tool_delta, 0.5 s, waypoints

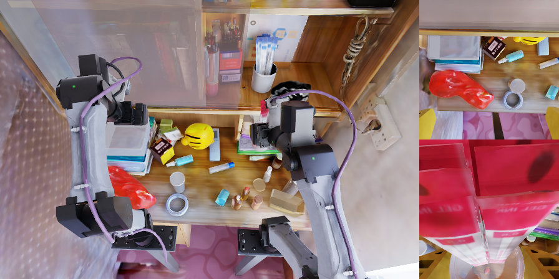R 169 534 416, -13 59 80, 99 -1 16, 54. L -248 540 452, 1 88 47, 100 -1 -1, 93. Camera 1026, 1 82 57, 100 -1 0

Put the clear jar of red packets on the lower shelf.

R640511506514505489459 L500500500
